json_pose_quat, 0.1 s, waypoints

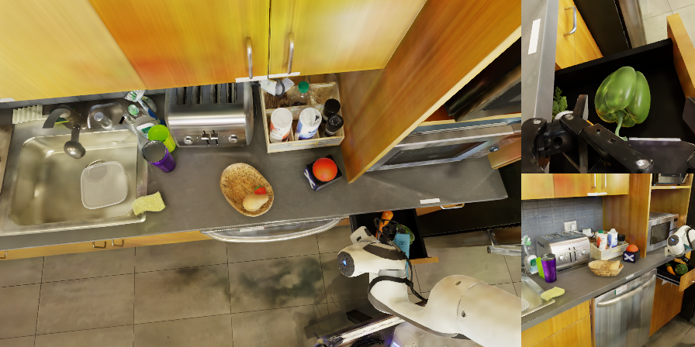R 332 -64 23, -4 -79 -62, -89 32 -34, 87. Camera 435 425 1095, 28 -9 -96, -33 -95 -1
{"arm": {"position": [0.332, -0.064, 0.023], "rotation": [0.244, 0.459, -0.773, 0.363], "gripper": 0.087}}

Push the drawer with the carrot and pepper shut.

{"arm": {"position": [0.333, -0.066, 0.014], "rotation": [0.253, 0.459, -0.774, 0.356]}}
